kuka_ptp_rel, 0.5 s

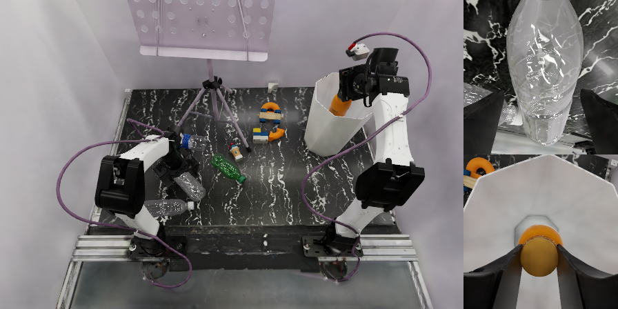R joints -9 98 107 -50 -14 -18, 448 -347 305, 77 11 -63, 22 -97 10, 38. L joints -12 94 58 -53 1 -53, 243 228 46, 0 -2 -100, 68 -73 1, 92. Camera -182 25 950, 51 2 -86, 0 -100 -2

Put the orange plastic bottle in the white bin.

R: PTP_REL {A1 0.04, A2 5.84, A3 -11.21, A4 4.93, A5 -1.03, A6 -2.06}
R: GRIP(0.0)
L: PTP_REL {A1 -0.13, A2 0.16, A3 -0.75, A4 0.24, A5 -0.30, A6 -0.15}
L: GRIP(92.6)
